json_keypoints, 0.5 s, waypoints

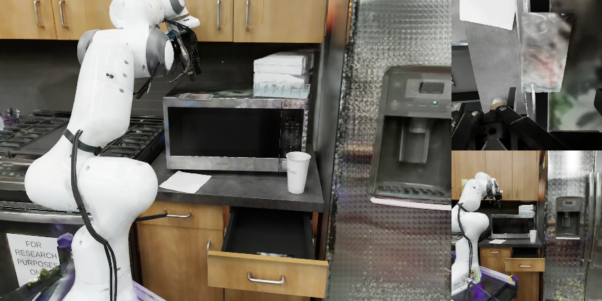R 672 297 386, 23 -18 -96, 88 46 13, 84. Camera -383 -598 608, 76 55 -35, 59 -81 0
{"arm": {"points": [644.6, 318.8, 500.6, 626.4, 273.7, 379.3, 717.8, 321.1, 392.2]}}

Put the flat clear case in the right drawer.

{"arm": {"points": [646.8, 316.2, 430.7, 628.8, 271.3, 309.4, 719.3, 318.6, 322.1]}}
